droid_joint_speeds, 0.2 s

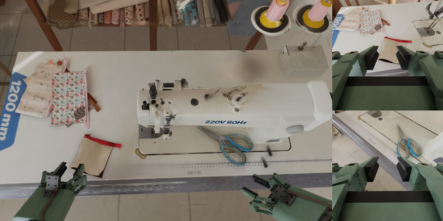R joints 152 -69 -72 -102 47 129 -9, 645 -286 91, 49 41 -77, 64 -77 1, 38. L joints 22 78 -53 -105 -24 108 -54, 727 220 92, 73 -13 -67, -16 -99 0, 38. Torso joints 321. Camera 586 -10 793, 40 -6 -92, -7 -100 4

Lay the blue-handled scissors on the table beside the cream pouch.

[0.00, -0.03, -0.01, 0.87, -0.06, -0.53, -0.91, 0.47, 0.00, 0.00, 0.00, 0.00, 0.00, 0.00, 0.00, 0.47, 0.000]
